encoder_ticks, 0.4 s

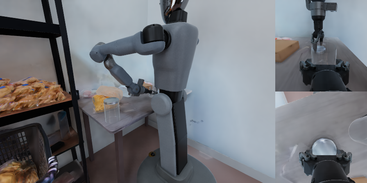R joints 67 29 -139 118 -24 16 -38, 297 -337 8, 0 0 -100, 34 94 0, 93. L joints 159 70 -69 -102 -64 -29 -8, 272 -189 41, -1 -94 -33, -100 1 0, 87. Camera -383 712 397, 67 -68 -30, -72 -70 0
2814,2379,467,3388,1779,2226,1615,93,3859,2848,1260,883,1317,1723,1956,87

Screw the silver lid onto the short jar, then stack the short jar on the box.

2898,2363,444,3420,1808,2253,1574,75,3859,2848,1260,883,1317,1723,1956,65
